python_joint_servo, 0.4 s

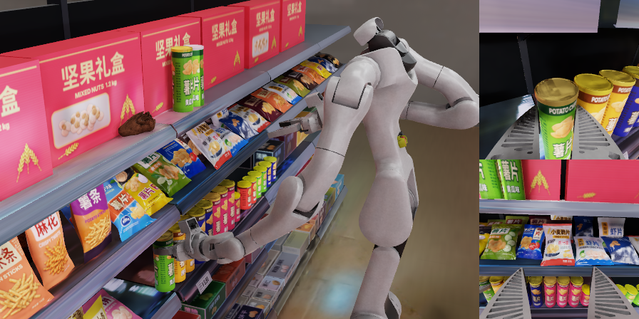R joints -142 3 9 -167 4 -25 6, 363 -261 164, 94 -1 -34, 0 -100 3, 119. L joints 60 28 43 -55 -34 -19 -7, 619 146 -172, 84 -39 -38, -43 -90 -1, 67. Camera -270 1664 785, 35 -87 -34, -93 -38 0
right.servo_j([-2.482, 0.054, 0.152, -2.917, 0.064, -0.430, 0.101])
right.gripper.move(0.119)
left.servo_j([1.047, 0.496, 0.749, -0.957, -0.594, -0.332, -0.116])
left.gripper.move(0.067)

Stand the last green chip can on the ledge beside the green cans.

left.servo_j([1.072, 0.528, 0.740, -1.039, -0.602, -0.294, -0.083])
left.gripper.move(0.062)
